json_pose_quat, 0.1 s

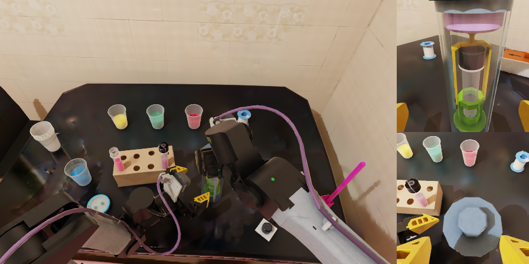R 296 -52 283, 73 25 -64, 29 -96 -4, 56. L 292 2 132, 69 -72 -9, -72 -69 0, 93. Camera -61 -31 788, 64 4 -77, 7 -100 0
{"right": {"position": [0.296, -0.052, 0.283], "rotation": [0.082, -0.896, -0.121, -0.419], "gripper": 0.056}, "left": {"position": [0.292, 0.002, 0.132], "rotation": [0.266, 0.679, -0.291, 0.619], "gripper": 0.093}}

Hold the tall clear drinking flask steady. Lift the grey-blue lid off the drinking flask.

{"right": {"gripper": 0.055}, "left": {"position": [0.288, -0.004, 0.147], "rotation": [0.290, 0.641, -0.289, 0.649]}}
